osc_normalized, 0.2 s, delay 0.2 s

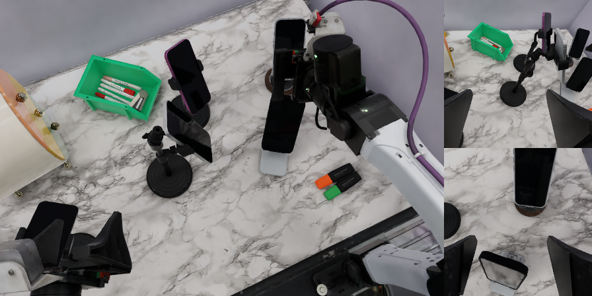R 408 -322 213, 81 -18 -56, -26 -96 -7, 90. L 264 129 340, 92 -37 -13, -32 -91 26, 90. Camera 121 -16 853, 30 -15 -94, -41 -91 1

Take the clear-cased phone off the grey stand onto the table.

[0.109, -0.064, -0.094, -0.011, 0.080, -0.042, -1.00, 0.000, 0.000, 0.000, 0.000, 0.000, 0.000, -1.00]
